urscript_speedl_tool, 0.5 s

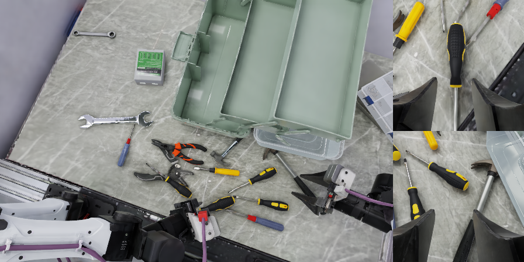R 280 677 2, -77 46 43, 52 6 85, 48. L 22 697 -69, 79 54 28, 34 0 -94, 44. Camera 763, 1 98 21, 100 -1 0

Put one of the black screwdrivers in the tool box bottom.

speedl(in_tool([0.005, -0.025, 0.034, 0.12, -0.33, -0.44]), a=5) # right
rq_move(126) # right
speedl(in_tool([-0.001, -0.003, 0.000, 0.01, 0.00, 0.00]), a=5) # left
rq_move(129) # left
